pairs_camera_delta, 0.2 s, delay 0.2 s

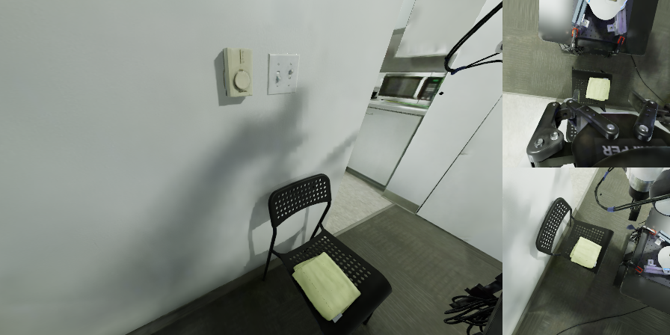R 528 -47 314, 2 94 34, -83 21 -52, 89. Camera 492, -1 -86 -51

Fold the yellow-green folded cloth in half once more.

position x=-22 y=+6 z=+51 rotation rx=+2.4 ry=+5.7 rz=-3.6
